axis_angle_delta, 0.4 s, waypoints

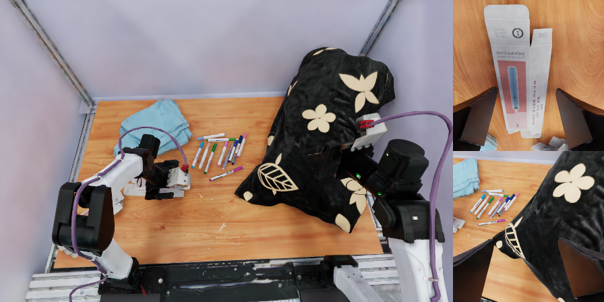R 274 -251 333, 86 32 -39, 29 -95 -13, 88. L 308 241 28, 1 -31 -95, -100 6 -3, 87. Camera -34 21 902, 49 -2 -87, -2 -100 1

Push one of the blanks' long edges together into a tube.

right position: 0.0 0.0 0.0
left position: 0.8 0.0 -1.6; rotation: 0.31 -0.91 0.27 1.3; gripper: 8.8
